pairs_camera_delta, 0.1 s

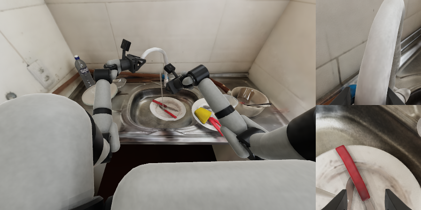R 61 -94 686, -45 13 88, 74 -50 45, 29. L -83 -241 651, 77 -38 51, 63 54 -55, 25. Base. Camera 523, -1 -70 -72

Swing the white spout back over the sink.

R: position x=+17 y=-2 z=-11 rotation rx=+1.0 ry=-0.4 rz=+1.8 grip=+2 | L: position x=+0 y=+0 z=+0 rotation rx=+0.0 ry=+0.1 rz=+0.0 grip=-4 | base forward=+0 left=+0 turn_left=+0.0
